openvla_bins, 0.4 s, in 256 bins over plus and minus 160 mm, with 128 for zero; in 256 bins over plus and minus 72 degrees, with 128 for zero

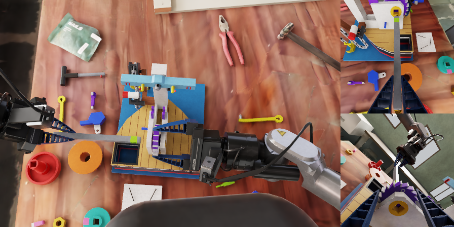R -29 70 653, -100 -7 3, 5 -88 -48, 71. L -245 53 663, 71 29 65, -6 93 -35, 14. Camera 775, 0 -37 -93

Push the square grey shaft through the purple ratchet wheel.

128 128 128 128 128 128 143 133 126 128 128 128 129 0
